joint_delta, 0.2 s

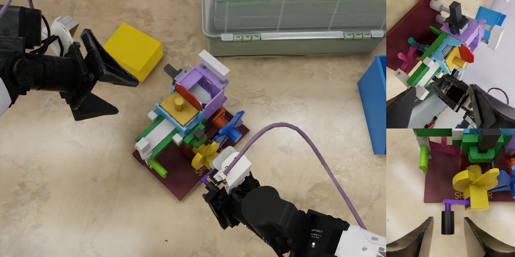R joints 61 69 22 20 16 8, 186 -29 93, 62 63 -46, 71 -71 -1, 43. L joints -6 92 73 -42 44 -45, 332 139 198, 27 -72 -65, 33 -56 76, 76. Camera 1 1 849, 38 1 -93, 0 -100 -1

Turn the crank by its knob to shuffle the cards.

R502500497502500501457 L500500500500500500501
